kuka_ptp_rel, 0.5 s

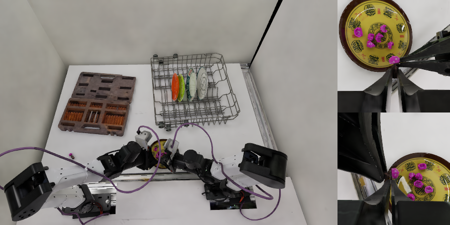R joints 63 76 7 52 1 7, 146 -19 72, 45 84 -30, 86 -50 -11, 2. L joints -61 72 26 8 0 -38, 143 8 82, 39 -69 -61, -50 -71 49, 10. Camera -166 -9 984, 52 -7 -85, -10 -99 2

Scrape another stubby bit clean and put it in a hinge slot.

R: PTP_REL {A1 -1.30, A2 -0.03, A3 0.01, A4 2.03, A5 -3.44, A6 -0.50}
R: GRIP(0.0)
L: PTP_REL {A1 -0.37, A2 -1.80, A3 -0.26, A4 0.41, A5 -1.57, A6 -0.49}
L: GRIP(0.0)
